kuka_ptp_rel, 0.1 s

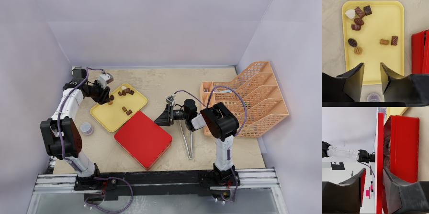R joints 24 118 44 64 -64 72, 282 2 101, 3 100 -9, 13 -10 -99, 35. L joints 5 99 80 -41 33 42, 411 272 145, 46 -51 -73, -72 -69 3, 35. Camera -144 10 979, 51 -3 -86, -3 -100 2

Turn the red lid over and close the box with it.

R: PTP_REL {A1 -1.03, A2 -1.07, A3 0.82, A4 -3.10, A5 -0.94, A6 -0.84}
R: GRIP(35.3)
L: PTP_REL {A1 -2.67, A2 0.05, A3 -0.05, A4 -0.03, A5 -6.35, A6 -9.10}
L: GRIP(33.7)
